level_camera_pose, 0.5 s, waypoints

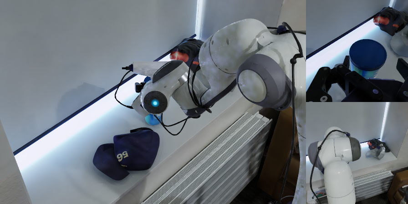R 14 865 1073, 1 49 87, 100 0 -2, 88. Camera 1081, 0 66 75, 100 0 0
R504716518501549587600500498088

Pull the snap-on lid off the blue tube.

R502719526501550587600500499088
